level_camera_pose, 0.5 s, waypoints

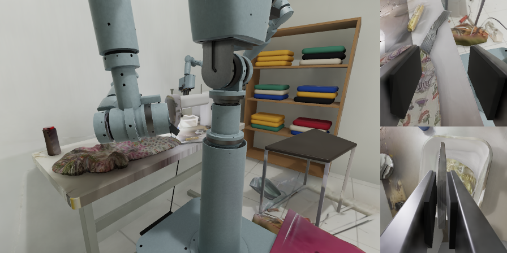R -33 183 1287, -6 94 -34, -58 25 78, 8. L -78 248 832, 60 67 44, 59 -1 -80, 44. Camera 343, 0 26 96, 100 0 0
R492546572494594466442525578008 L481562458560567544559499420044

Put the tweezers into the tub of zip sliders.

R491548573494593465440525576000 L506575479566567534547500412042
